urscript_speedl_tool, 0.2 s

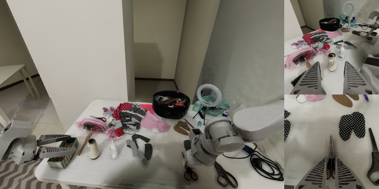R 234 581 314, 0 97 25, 100 -1 1, 24. L -318 445 332, 63 57 52, 64 0 -77, 79. Base. Camera 616, 1 49 87, 100 -1 0

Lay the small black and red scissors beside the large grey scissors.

speedl(in_tool([-0.013, 0.000, 0.012, 0.00, -0.02, 0.00]), a=5) # right
rq_move(255) # right
speedl(in_tool([0.000, 0.000, 0.000, 0.00, 0.00, 0.00]), a=5) # left
rq_move(84) # left
set_base([0.000, 0.000, 0.00])
